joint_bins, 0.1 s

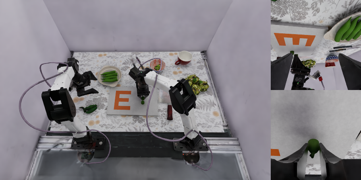R joints 43 120 96 -58 8 37, 299 -25 53, 21 -1 -98, 10 -99 3, 21. L joints 10 96 78 -67 16 -93, 329 284 134, 13 -26 -96, 97 24 7, 93. Camera -198 2 934, 53 2 -85, 2 -100 -2

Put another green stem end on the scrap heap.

128 128 128 128 128 128 41 128 128 128 128 128 128 254
